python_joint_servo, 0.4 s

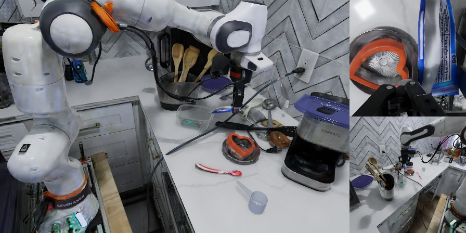R joints -27 8 21 -102 -2 112 34, 606 -66 148, 1 0 -100, 64 77 1, 45. Camera 107 -559 574, 37 73 -57, 89 -45 -1
arm.servo_j([-0.465, 0.148, 0.374, -1.779, -0.042, 1.951, 0.599])
arm.gripper.move(0.045)

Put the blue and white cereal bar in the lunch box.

arm.servo_j([-0.431, 0.068, 0.420, -1.873, 0.042, 1.913, 0.811])
arm.gripper.move(0.005)
